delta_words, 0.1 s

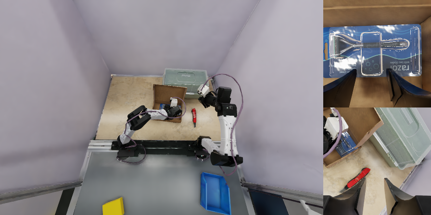R 290 667 426, -40 58 71, 63 -38 67, 36. L 94 954 463, 7 68 73, 99 4 -13, 60. Camera 978, 1 88 47, 100 -2 0

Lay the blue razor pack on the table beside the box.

R tipaway 0 open 1 L right 4 up 1 away 8 tipright 1 open 1
